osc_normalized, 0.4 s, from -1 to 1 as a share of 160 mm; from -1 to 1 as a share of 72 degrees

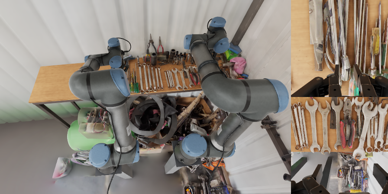R 536 -438 242, 0 0 -100, 0 -100 0, 88. L 635 145 93, -1 0 -100, -5 -100 0, 28. Camera -177 7 1050, 51 -3 -86, -10 -99 -2

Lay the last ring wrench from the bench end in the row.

[0.000, 0.000, 0.000, 0.000, 0.000, 0.000, -1.00, 0.014, 0.713, -0.024, 0.000, 0.000, -0.007, 0.37]
